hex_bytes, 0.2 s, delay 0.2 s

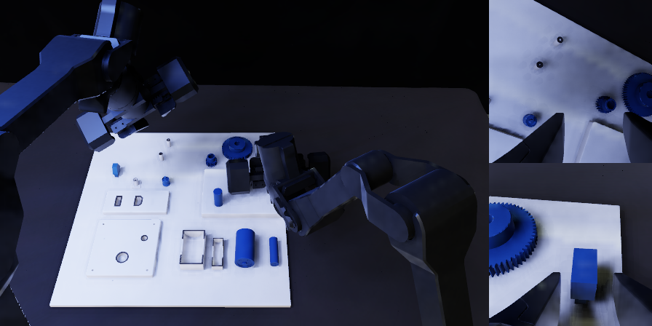R 51 678 592, -11 47 87, 99 1 12, 27. L -154 528 557, 15 84 52, 86 -36 35, 29. Camera 705, 0 76 65, 100 0 0

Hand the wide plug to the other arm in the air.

8017FB7FF8078027FAE06800800800800800800A63
